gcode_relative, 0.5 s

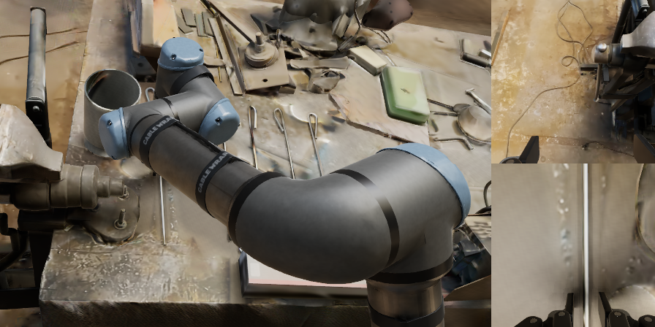R 714 -154 18, 0 1 -100, 5 100 1, 26. L 368 376 381, 48 2 -87, 2 -100 -2, 88. Camera -4 5 881, 62 -30 -73, -19 -96 23

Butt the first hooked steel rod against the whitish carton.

T1 G91 G1 X0.3 Y-0.1 Z-0.5 A0.0 B0.0 C0.3 S0.0
T2 G91 G1 X0.0 Y0.0 Z0.0 A0.0 B0.0 C0.0 S87.6
